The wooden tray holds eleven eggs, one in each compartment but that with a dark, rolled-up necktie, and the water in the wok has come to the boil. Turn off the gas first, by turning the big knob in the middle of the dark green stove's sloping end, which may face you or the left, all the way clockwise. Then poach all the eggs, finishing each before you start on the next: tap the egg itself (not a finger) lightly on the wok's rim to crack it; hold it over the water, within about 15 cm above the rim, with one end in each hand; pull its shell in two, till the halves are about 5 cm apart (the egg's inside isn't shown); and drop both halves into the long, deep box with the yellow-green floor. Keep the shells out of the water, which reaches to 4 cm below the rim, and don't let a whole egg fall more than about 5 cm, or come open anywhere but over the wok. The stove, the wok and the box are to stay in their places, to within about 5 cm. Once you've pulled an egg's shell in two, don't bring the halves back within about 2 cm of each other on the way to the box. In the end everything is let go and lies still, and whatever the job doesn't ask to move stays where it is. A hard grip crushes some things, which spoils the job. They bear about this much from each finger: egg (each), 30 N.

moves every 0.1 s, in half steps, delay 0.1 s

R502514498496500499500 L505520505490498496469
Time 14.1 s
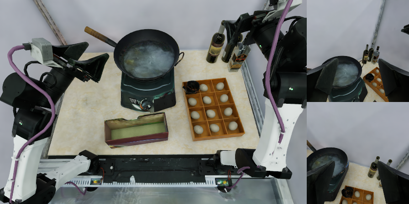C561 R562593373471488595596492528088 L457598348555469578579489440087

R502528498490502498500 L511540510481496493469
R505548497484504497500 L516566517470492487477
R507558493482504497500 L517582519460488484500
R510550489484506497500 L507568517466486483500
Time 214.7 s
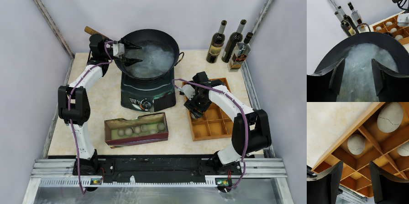C561 R552726354483598513562501579053 L482671410600499506506545411057

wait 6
R498510502
R496522501500498500500
R495538503
R495548503
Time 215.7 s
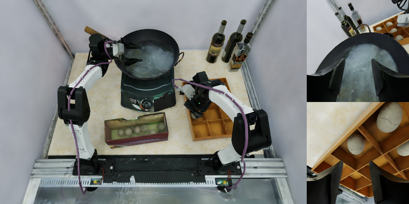C561 R552726355483598513562500579053 L482670409600499506506546411057

R496556499
R497546495
R497540495
R496536497
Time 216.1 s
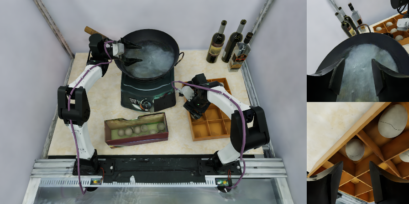C561 R552731355483598513562500579053 L482670409600499506506546412057

R497540495
R497542491
R497540491
R497538491
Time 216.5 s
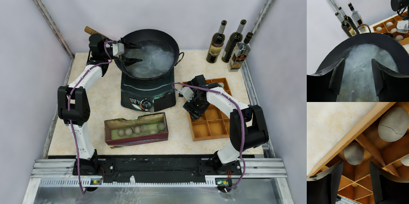C561 R552733356483598513562500579053 L482670409600499506506546412057

R497532493
R497528491
R499524492
R500522490
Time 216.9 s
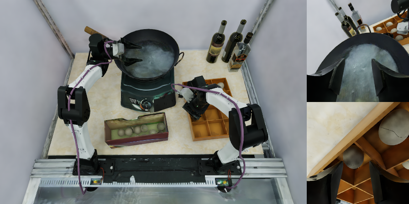C561 R552735356483598514562500578053 L482670409600499506506546412057

R500520490
R500520490
R499518492
R497512495
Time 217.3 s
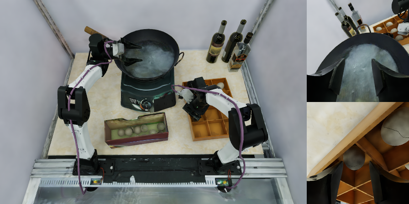C561 R552737355483598513562500578053 L482670409600499506506546412057

R498504500
hold
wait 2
R500502500500498498492
R500502500500498498492
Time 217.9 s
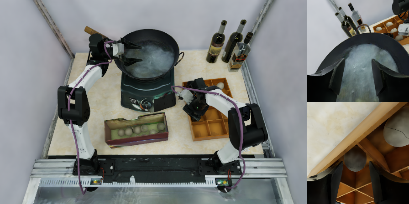C561 R552738355483598513562501579052 L482670409600499506506546412057

R500500500500498498484
R498496498498498500484
R498496498498498500486
R498496498498498500490
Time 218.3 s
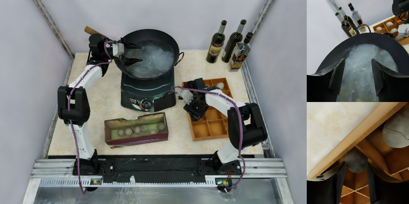C561 R552738355484598513562500579040 L482670409600499506506546412057

R498496498498500500492
R498496498498500500492
R498482498
R498470498
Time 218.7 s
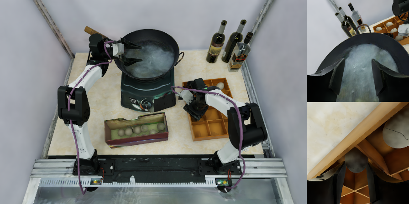C561 R552738355484598513561500579040 L482670409600499506506546412057

R498442500
R497418504
R494388509506502503490
R493368507507502505490
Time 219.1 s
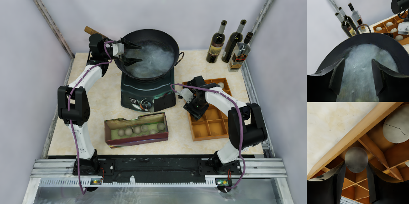C561 R552733355485598510561501579040 L482670409600499506506546412057

R474358512513502510490
R455360515518504515490
R434368520521504520490
R423374526523506524490
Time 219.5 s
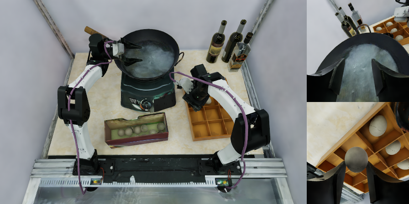C561 R548715360481597518560497580040 L482670409600499506506546412057

R415376535526510528490
R410376542528512531490
R403386547529512533490
R397392550529512535490
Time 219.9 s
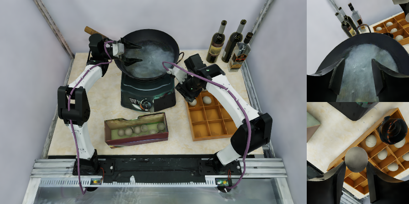C561 R535697365471591531560492580040 L482670409600499506506546412057

R402414553529512533490
R408424558529512533490
R415426565533512532490
R414426571535512532490
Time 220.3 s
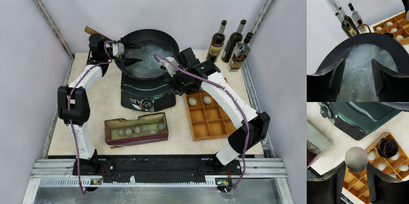C561 R521688370461584539561491579040 L482670409600499506506546412057

R413426575537512532490
R418430572537512532490
R431436564534512530490
R448448563528512527490
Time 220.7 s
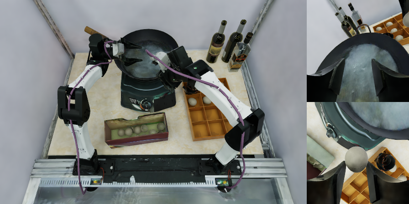C561 R510684375455576548563488577040 L482670409600499506506546412057

R458460560525510524490
R467470557521510522490
R471474552519508519490
R474478547516508517490
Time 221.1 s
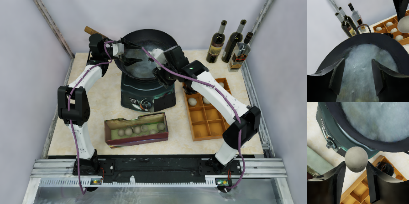C561 R505683380452570553564487575040 L482670409600499506506546412057

R479482541514508514490
R480486539512508514490
R482486538512508514490
R482484536514508514490
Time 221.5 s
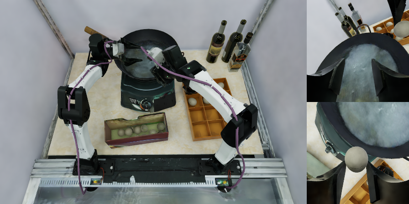C561 R503684383451568554565487575040 L482670409600499506506546412057

R485482532512506514490
R490482527510506512490
R490482525510506512490
R492482523510506512490
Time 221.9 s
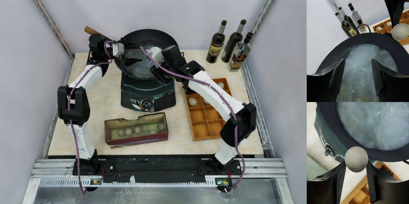C561 R502684385451567555565486574040 L482670409600499506506546412057

R492480523510506512490
R493482521508506511490
R495480519509506509490
R496482515507504507490
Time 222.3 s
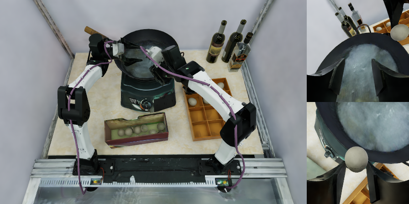C561 R501684386450565557566487574040 L482670409600499506506546412057

R496488510505504505490
R499492504
R502496502
hold
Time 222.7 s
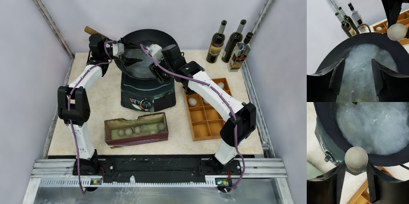C561 R500682387449562559568487572040 L482670409600499506506546412057

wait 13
R502504498
R502508498
R500514498
R500520498
R500516500
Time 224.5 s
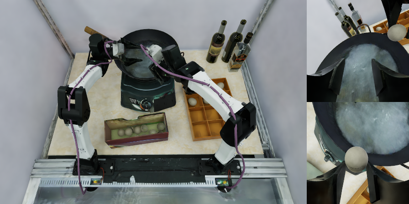C561 R501684387450563559568487572040 L482670409600499506506546412057

R497510504502498502490
R495504507506498503490
R495502507506498503490
R495508507506498503490
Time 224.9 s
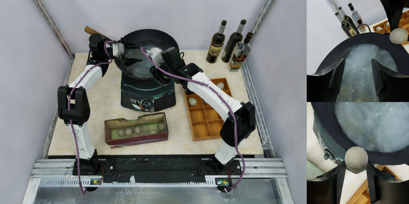C561 R501687386451565558568487572040 L482670409600499506506546412057

R495512503
R497514504
R498520502
R498526502
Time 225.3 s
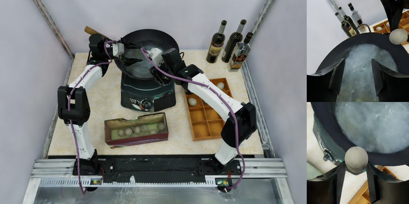C561 R501687387450563559568487572040 L482670409600499506506546412057

R500500500500500500490
hold
hold
hold
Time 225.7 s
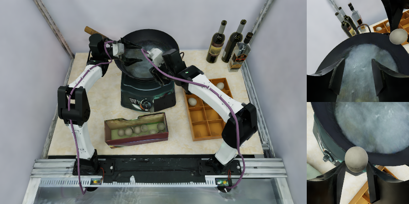C561 R501687387449562560568486572040 L482670409600499506506546412057

R497480508507488493490
R495462517516476486490
R489450533525464482490
R487450544531458481490
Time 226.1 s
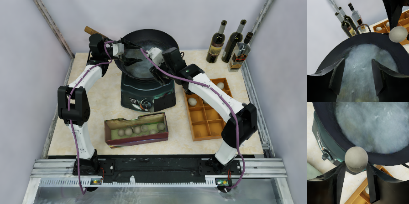C561 R501684387449562559565482574040 L482670409600499506506546412057

R486468552530454476490
R483486556530452474490
R478494561530450474490
R476498563530448474490
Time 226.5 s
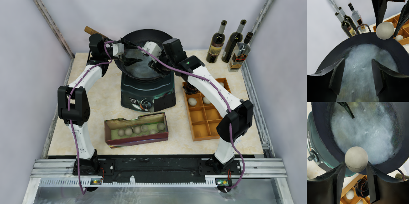C561 R500678395444559558548465581040 L482670409600499506506546412057

R476496561530450476490
R477494555527454480490
R481496544523458483490
R484498526516468488490
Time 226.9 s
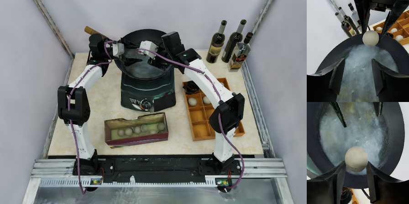C561 R498677405439559554527451583040 L482670409600499506506546412057

R485498520513474492490
R487500518511476494490
R484498522511478494490
R486500524511480496490
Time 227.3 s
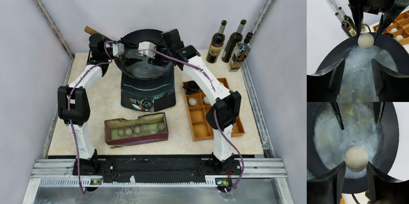C561 R496677408437558551515445582040 L482670409600499506506546412057

R488504522509480495490
R489504520509480495490
R489502519507482495490
R490502513507486497490
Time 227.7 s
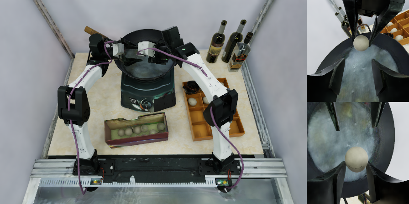C561 R496677411435558549508441580040 L482670409600499506506546412057

R491502505502490498490
R492504501502492500490
R492504501500492502490
R491502503500494502490
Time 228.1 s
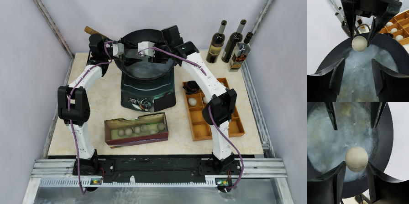C561 R495677412435559548505440580040 L482670409600499506506546412057

R491502503500494502490
R495502503
hold
hold
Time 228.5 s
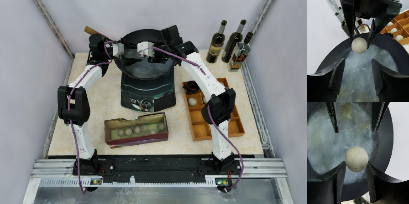C561 R494677412434558547503440580040 L482670409600499506506546412057

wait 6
L510498500
L520498499
L530498501
L540496500
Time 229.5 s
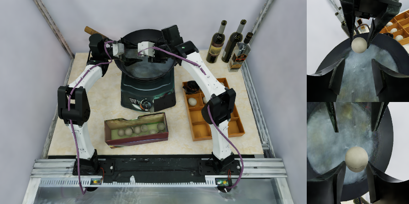C561 R494677412433558546503440580040 L482670409600499506506546411057

L544494501
L534492503
L525486508
L521482509
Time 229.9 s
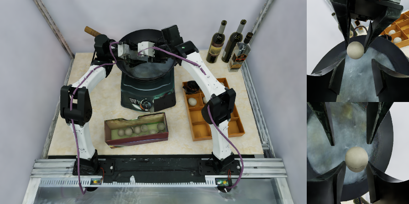C561 R494677412433558546503440580040 L488672408600500505505544410057

L523480510504498499500
L527480506
L530480505
L526482504
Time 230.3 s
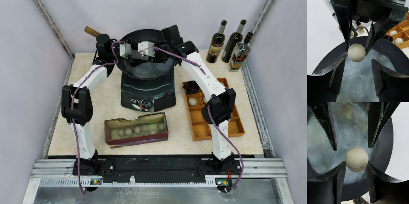C561 R494677412433558546503440580040 L490672409600500506505544411057

L520482503
L514482504504498499500
L509482506504498499500
L509482506506498499500
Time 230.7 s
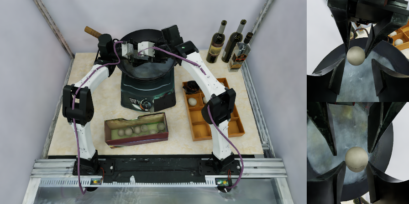C561 R494677412433558546503440580040 L491672409600500506505544410057

L509482506506498499500
L509482506
L508484503
L506490501
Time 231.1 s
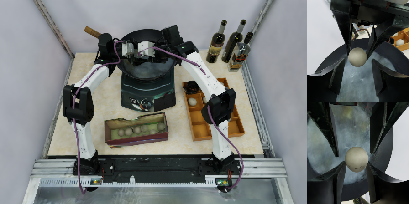C561 R494677412433558546503440580040 L492670409600499506506545411057

L502496500
hold
hold
hold
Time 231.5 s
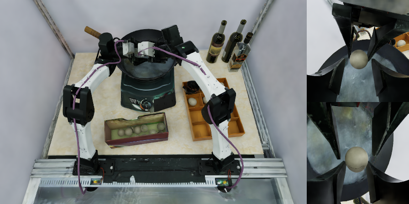C561 R494677412433558546503440580040 L493670410600499507506546411057

L500498500500500500492
L500498500500500500492
L498498500500500500484
L500500500500500500484
L500500500500500500484
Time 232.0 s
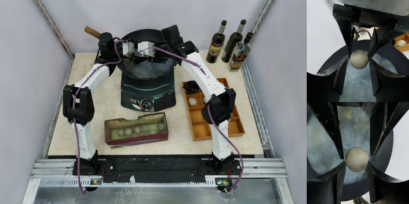C561 R494677413433558547503440580040 L493669409600499506506546411044

L498498502500500498490
L498498502500500498490
L498498502502500498492
hold
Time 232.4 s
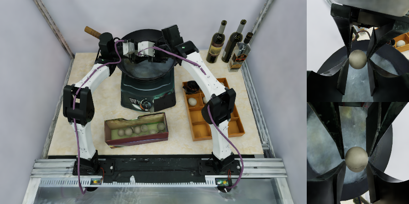C561 R495677413434558547503439579040 L493670409600499506506546411039

R502502500 L492496499
R506504501 L488492498
R514504502 L483486495
R519506505 L479480491
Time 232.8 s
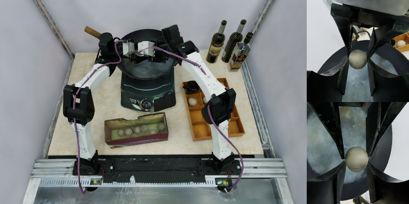C561 R495676413434558547503439579040 L493669409600499506506546411039

R525506506 L472474487
R533506509 L466468486
R539508512 L458464485
R544508513 L452458482
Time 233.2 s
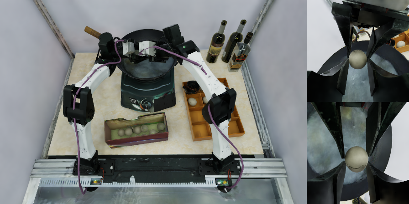C561 R495676413432557545502439579040 L493669409600499506506545411039

R543512487493512495490 L442458454500496502490
R541514460489522492490 L432460429497492504490
R540516438484532487490 L426462407495488505490
R546502428484542483490 L425450399499486506490
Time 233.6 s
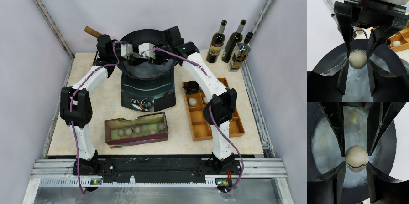C561 R494679409430559541500443582040 L489670405600501508507541409039

R531488420486542488490 L435452397501486504490
R507486402483536491490 L454480394495488505490
R502492413485528494490 L468506420491490507490
R507500416483530493490 L469516426487490506490
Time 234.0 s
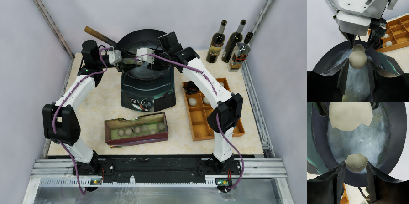C561 R496678398442566548509447584040 L480662390599502514512542410039

R515508417481534491490 L463518425487488508490
R515512405477536490490 L458524410485486508490
R513506417481530491490 L464512423491488507490
R511506415483530493490 L464514421493488507490
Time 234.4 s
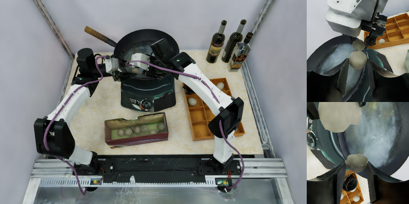C561 R494679387449572548516453587040 L476664380598505519516538409039

R517510416483532491490 L464526421491488507490
R517514407481536491490 L459544413485486508490
R517512420485530492490 L467538426487490506490
R517518420485530492490 L469538428489490506490
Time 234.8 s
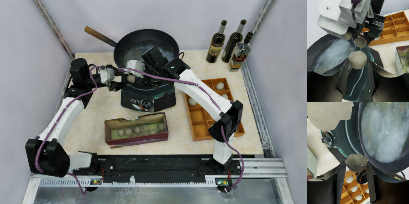C561 R491680375456577547523460589040 L472665368597508525520536409039

R522524423485532492490 L469548428487490506490
R522528414483534489490 L464566419485488508490
R520520426487528492490 L471554431487492506490
R517524430489528492490 L472554433489492504490
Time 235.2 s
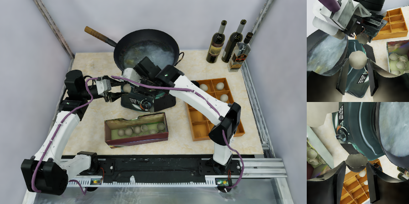C561 R490684364463582544530465589040 L468670358595511530525533409039

R523530433489530492490 L474564435487492504490
R522538427487532490490 L471582429485490506490
R520528436491526493490 L475566439487494506490
R520528440491526493490 L477564442489494504490
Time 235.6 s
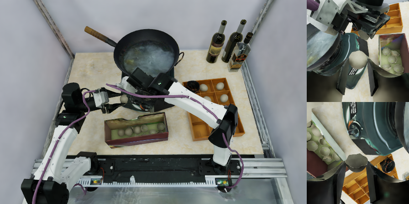C561 R489689354470586542537470588040 L464676349593514534528531409039

R521534443491528493490 L477574442487494504490
R522540439491528491490 L476590433483494505490
R521536445493524491490 L481574440487496504490
R520534451493522491490 L484564447489498504490
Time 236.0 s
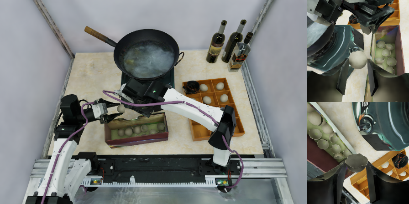C561 R487694346475589539544474586040 L460684341591517538532530410039

R522528461495522491490 L487562453489498502490
R524528465495520491490 L489562456486500502490
R523528467498518489490 L493554456488500500490
R523528471498514489490 L496546461488502500490
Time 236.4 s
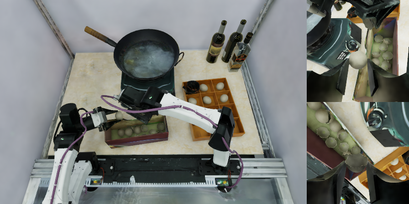C561 R487697340477590537549477584040 L457690336589519542535530411039

R524524477498514488490 L498542463490504498490
R523524481500512488490 L499538467490504498490
R525524484500512488490 L499536469490506496490
R523526483500510488490 L503532466490506496490
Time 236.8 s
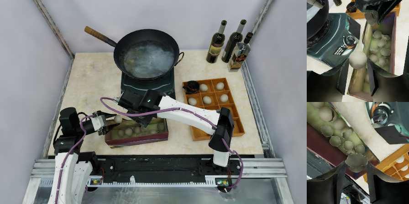C561 R486699337479591536552479583040 L456693334587521544537529412039

R523528481500510486490 L503530466493508495490
R525526486500508486490 L507526469493508495490
R524524490500508486490 L506522473493508495490
R525524494500506486490 L510518477493510495490
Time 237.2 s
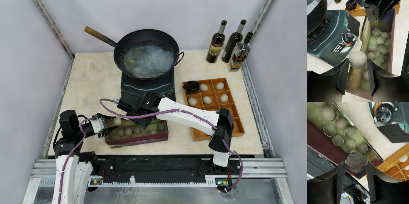C561 R486699335479591536554480582039 L455696332587522545538529412039

R527524496502506486490 L510516477493510495490
R527522496502504486490 L509514479495510493490
R527522496502504486490 L509514481495508493490
R521516497502504488490 L509512483495508493490
